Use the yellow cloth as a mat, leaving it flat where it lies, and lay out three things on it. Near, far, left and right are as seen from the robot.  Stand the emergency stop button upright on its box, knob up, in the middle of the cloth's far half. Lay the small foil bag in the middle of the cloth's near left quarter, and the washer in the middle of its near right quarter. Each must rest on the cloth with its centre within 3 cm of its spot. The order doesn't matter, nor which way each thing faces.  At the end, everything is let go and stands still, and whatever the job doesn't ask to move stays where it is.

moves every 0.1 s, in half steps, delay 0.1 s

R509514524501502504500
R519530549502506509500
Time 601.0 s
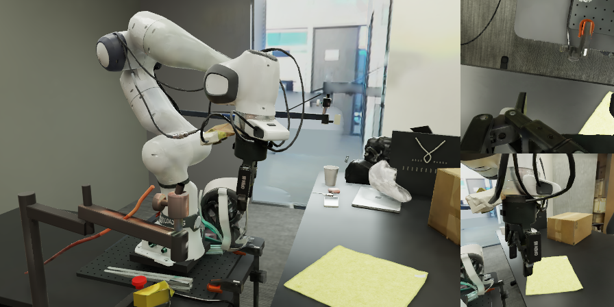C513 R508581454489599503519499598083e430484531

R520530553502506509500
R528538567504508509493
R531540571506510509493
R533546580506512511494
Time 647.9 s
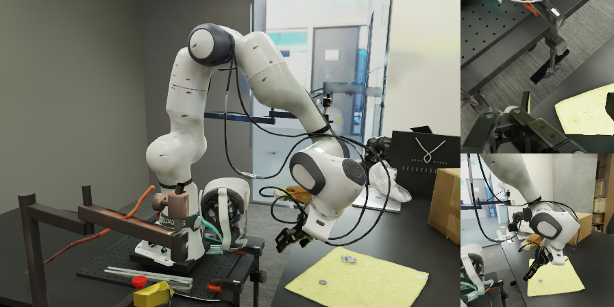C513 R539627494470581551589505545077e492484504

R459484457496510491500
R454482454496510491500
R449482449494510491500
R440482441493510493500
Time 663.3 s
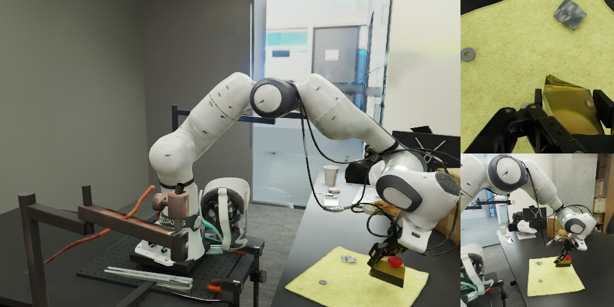C513 R612643502479585549591499541054e531519501

R511510486500506502490
R511502486498506502490
R509502485498506502490
R509502485498506502490
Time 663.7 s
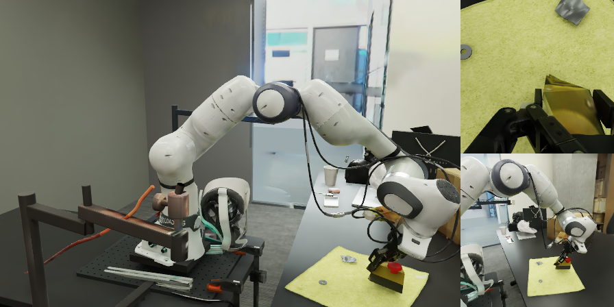C513 R612646502478584549591500540054e532521501

R509502485498506500490
R509504485498506500490
R509504485
R509502485
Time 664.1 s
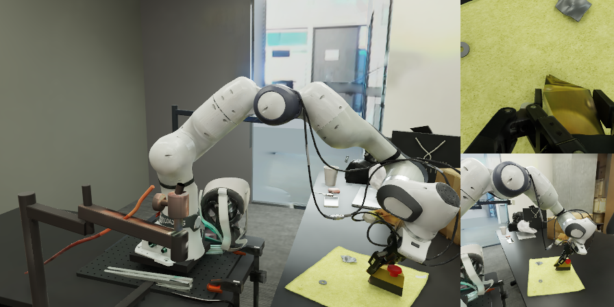C513 R612648502478584549592500540054e533522500

R509496485
R509494485
R509494485
R509494485
R509494485
R507494487
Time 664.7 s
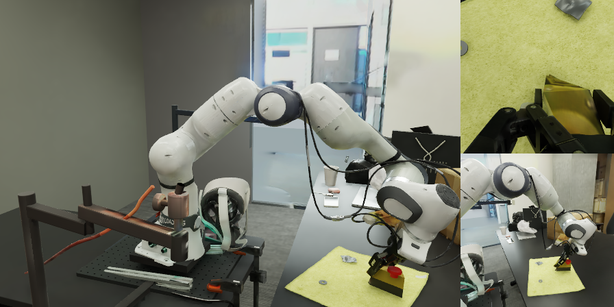C513 R613648501479585549592500539054e533523500

R504494491
R503494494
R500496500
R500496502
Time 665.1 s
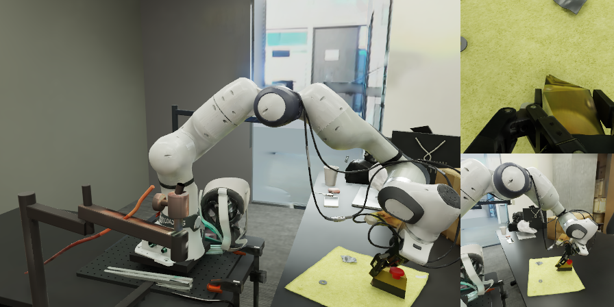C513 R613648500480585549593500538054e533523500

R497498504
R498498502
hold
hold
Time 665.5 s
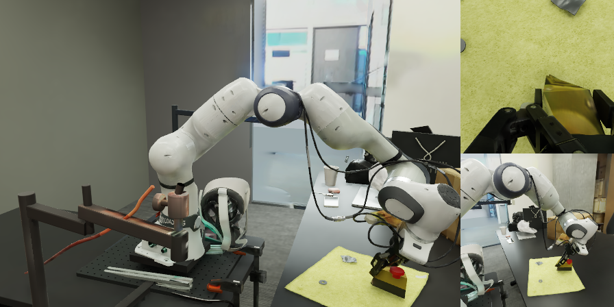C513 R613648500480585549593500538054e533523500

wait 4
R496498499500498502530
R496498499500498502530
R496498499500498502530
R496500499500498502524
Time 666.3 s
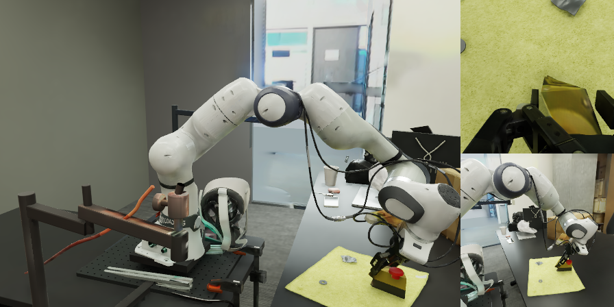C513 R614647500480585549593500538072e533523500

R494502499500500502515
R494504499498500502506
R494504497
R496504499
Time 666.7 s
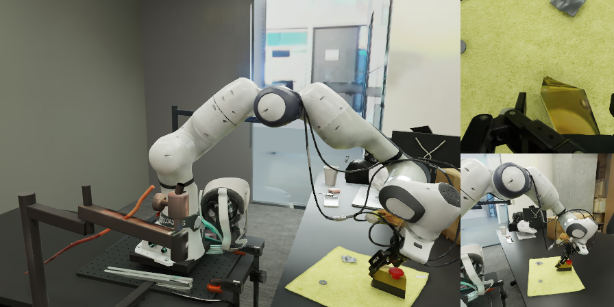C513 R614647500480585549593500538084e533523500

R496504499
R496502499
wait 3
R502480488
R509458475
R516426460
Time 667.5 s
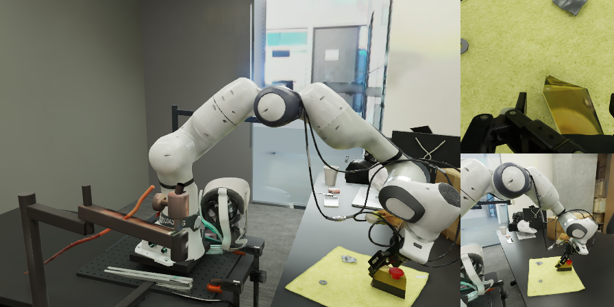C513 R613646499479585548592501538083e532522499

R524398450
R524380450
R523372456
R519372467
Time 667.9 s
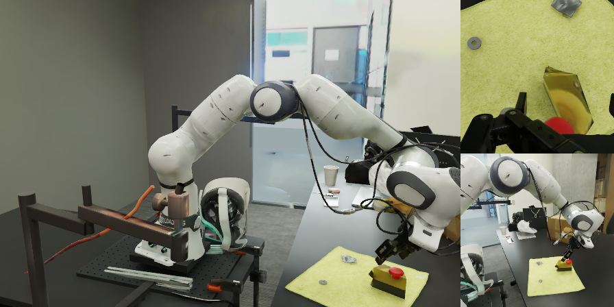C513 R616632492479585548593501538083e530519498

R515372474
R511410486
R508448491
R505480497
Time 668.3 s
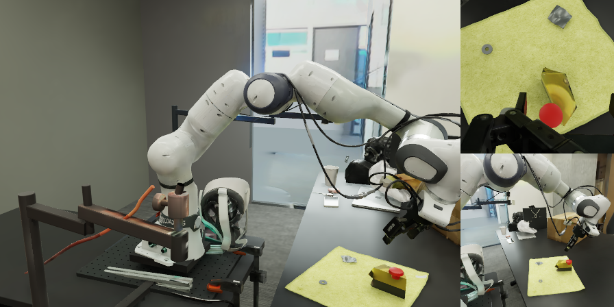C513 R617616489480585548593501537083e528515497

R504498499
hold
R504500499
R504500499
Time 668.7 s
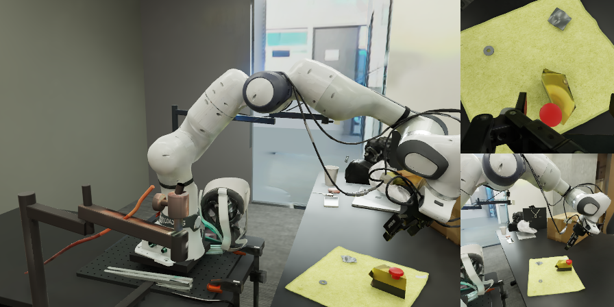C513 R617616489479585548593501538083e527514497

R507500497
R507500497
R505500497
hold
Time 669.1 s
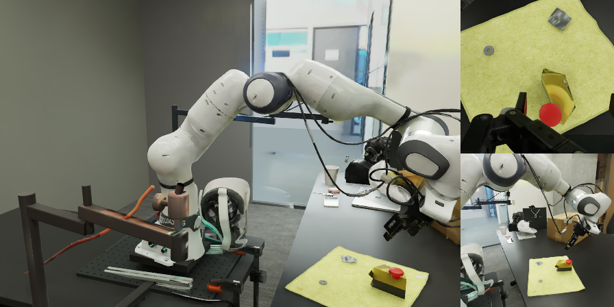C513 R618616489479585549593501538083e528515497

hold
hold
hold
hold
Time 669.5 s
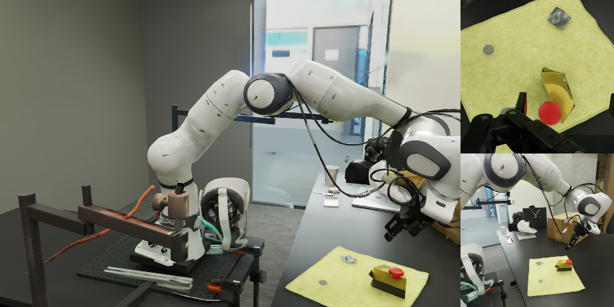C513 R618616489479585549593501538083e528515497

hold
hold
hold
hold
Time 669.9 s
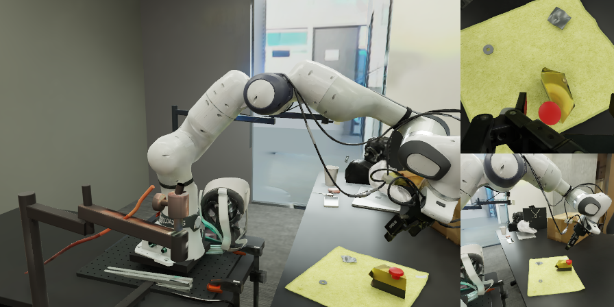C513 R618616489479585549593501538083e528515497

hold
hold
hold
hold
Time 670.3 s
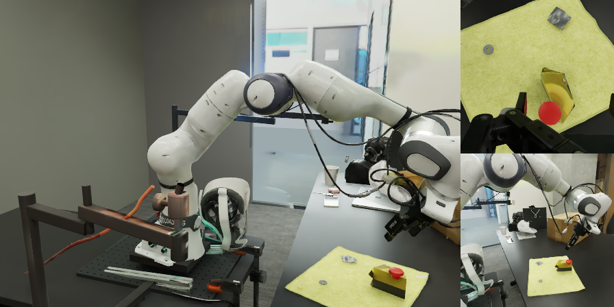C513 R618616489479585549593501538083e528515497

hold
hold
hold
hold
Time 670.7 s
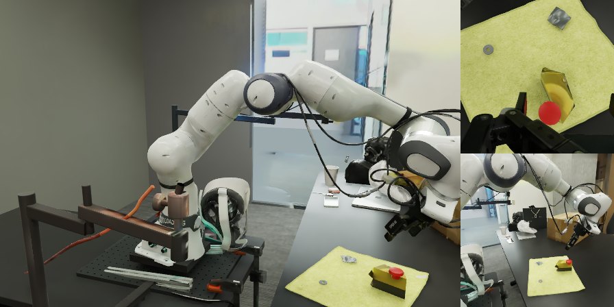C513 R618616489479585549593501538083e528515497

done
